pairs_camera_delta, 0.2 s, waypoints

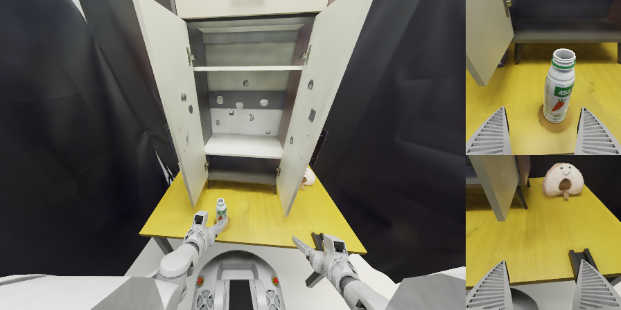R 340 388 587, 10 14 98, 99 9 -11, 118. L -104 323 646, 11 10 99, 99 7 -12, 119. Base. Camera 754, -1 -84 -55

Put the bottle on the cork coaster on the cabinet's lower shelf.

R: position x=-13 y=-2 z=+1 rotation rx=+1.0 ry=-1.9 rz=-0.7 | L: position x=+2 y=-4 z=-1 rotation rx=+2.1 ry=+0.6 rz=+0.3 | base forward=+0 left=+0 turn_left=+0.0
